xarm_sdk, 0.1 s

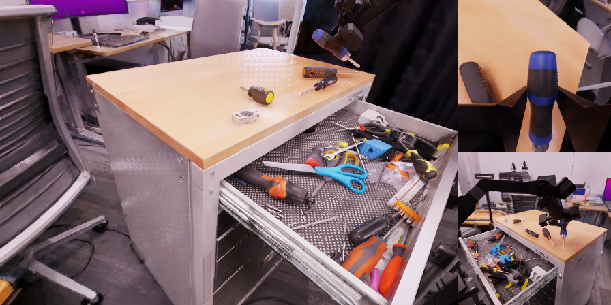R 555 -150 85, 67 13 -74, 52 -78 34, 33. Camera 170 590 200, 60 -57 -57, -66 -75 6
arm.set_servo_cartesian([555.4, -150.3, 84.8, 155.5, -36.0, 48.7])
arm.set_gripper_position(321)

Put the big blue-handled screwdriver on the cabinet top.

arm.set_servo_cartesian([556.1, -151.0, 62.9, 155.8, -36.2, 48.1])
arm.set_gripper_position(0)
